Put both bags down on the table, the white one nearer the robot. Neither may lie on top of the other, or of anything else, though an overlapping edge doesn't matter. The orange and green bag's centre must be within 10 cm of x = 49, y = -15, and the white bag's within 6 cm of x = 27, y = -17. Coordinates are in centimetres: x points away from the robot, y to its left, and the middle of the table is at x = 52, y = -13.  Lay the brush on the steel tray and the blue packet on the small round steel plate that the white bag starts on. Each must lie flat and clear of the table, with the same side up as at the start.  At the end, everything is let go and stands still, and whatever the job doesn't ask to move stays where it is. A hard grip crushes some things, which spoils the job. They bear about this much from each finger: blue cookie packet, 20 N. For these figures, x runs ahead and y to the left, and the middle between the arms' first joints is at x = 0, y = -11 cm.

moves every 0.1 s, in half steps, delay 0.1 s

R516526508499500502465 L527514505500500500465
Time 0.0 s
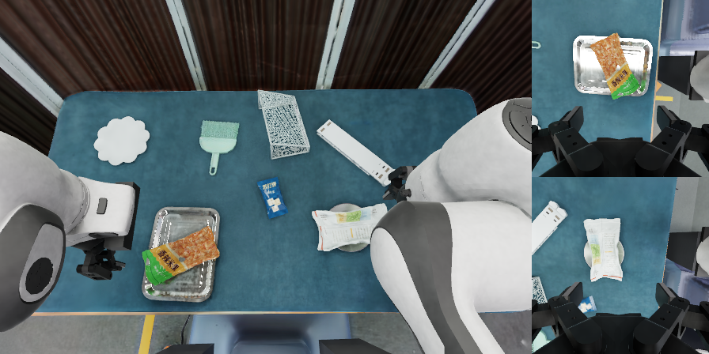C570 R555637276500600500504500400085e560553157 L433639269500600497503497400085e434553152

R533550515499500502465 L553530510500500500465
R562592528499498506467 L598554520501498498466
R585630536498496508482 L632578524499496497481
R603656541495496509500 L652596525
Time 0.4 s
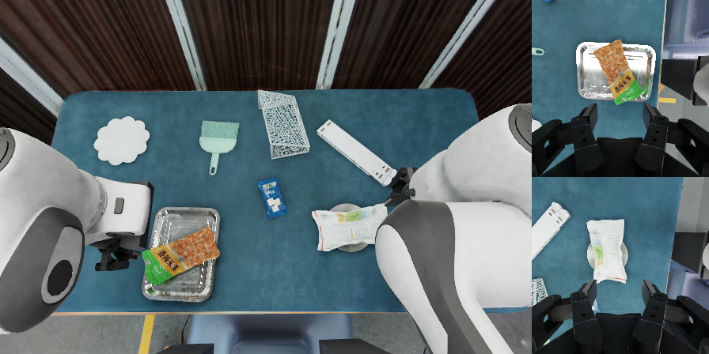C570 R558641278498600502504502400052e560552160 L440641270500600499502499400052e434553154

R607666542493496510500 L657604528496496498500
R606666544491494509500 L656604530496494495500
R603664545493494510500 L655602532496494495500
R598664545493494510500 L653600531496492495500
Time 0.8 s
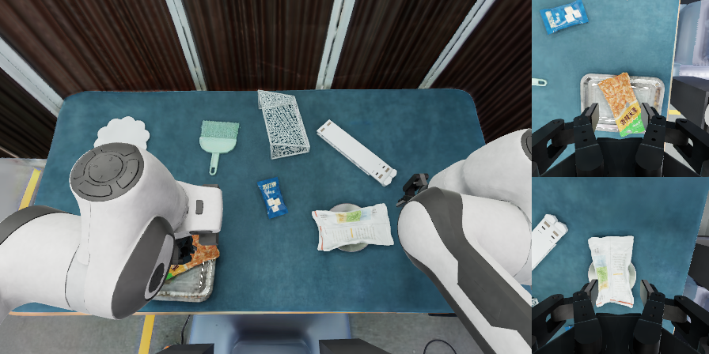C570 R575665285492600502506503400050e563547181 L466656274501600501503501400050e436548167

R595662548492496511500 L656596534496492495500
R579650544494496508500 L659594536495492493500
R563642540493496505500 L664594536495492493500
R538618531495496502500 L664596536495492493500
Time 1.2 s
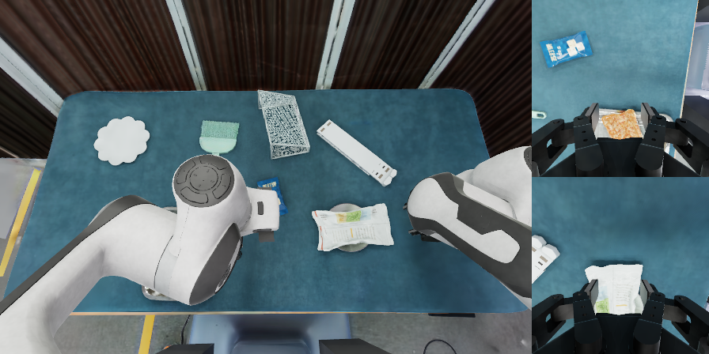C570 R587686289486599501507502400050e565546205 L487668278502600502505502400050e441546186

R518598521495496502500 L663598538494494495500
R508562515 L660602539496496495500
R501534512 L658606540496496495500
R498516512 L631612535496496495500
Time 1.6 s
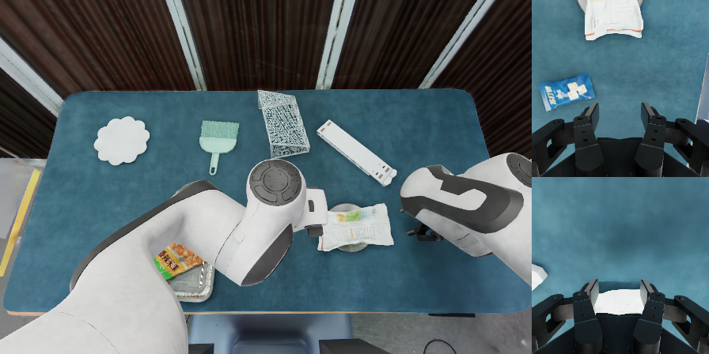C570 R589697290485599498508499400050e566550219 L510680282505600502507502400050e448549207

R497508510 L607616529495496497500
R496508507 L565606523496496498500
R495508504 L534590518
R498510504 L513560514
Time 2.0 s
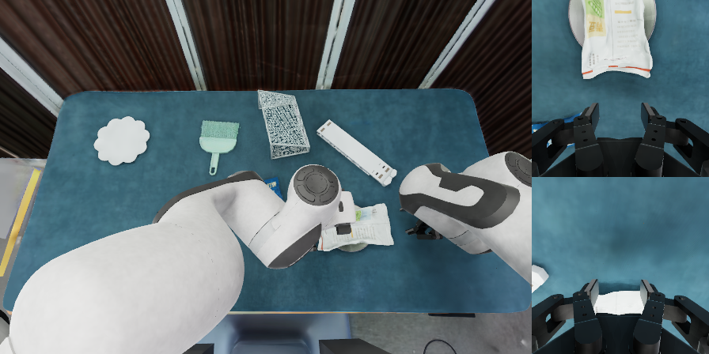C570 R589697291485599498508500400050e566550221 L523695285506600500508500400050e454555224

R499510502 L506532510
R502508501 L504512509
R504506502 L505504507
R504504502 L504504505
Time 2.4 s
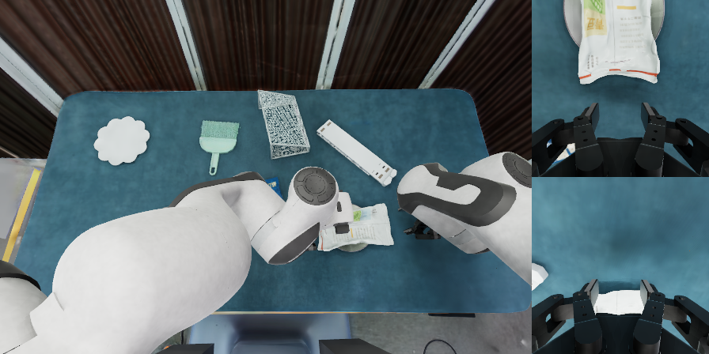C570 R589698291485599498509500400050e566550221 L523698285506600500508499400050e455558228

L503506504
L502506501
L502506501
L502506501
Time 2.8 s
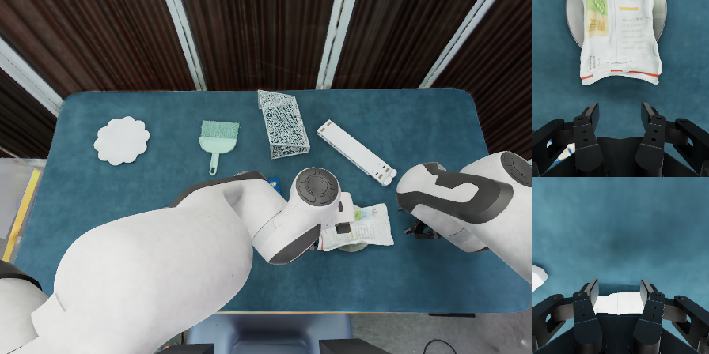C570 R589699292485599498509499400050e565551222 L523698286506600501509500400050e455558228

L502506501
L502506501
L502504501
hold
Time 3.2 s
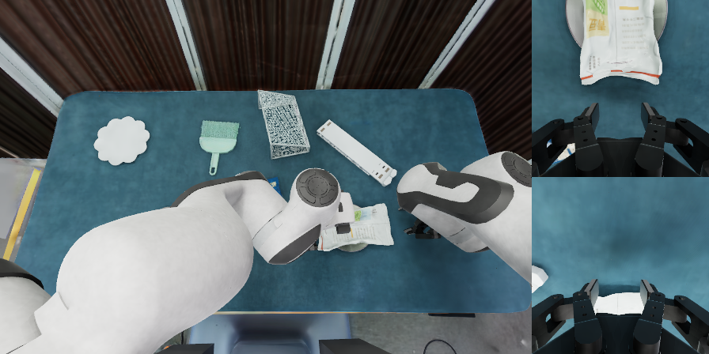C570 R589699292485599498509499400050e566551222 L523699286506600501509500400050e456558228

hold
hold
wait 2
R498510499 L498512499
R496520500 L496526498
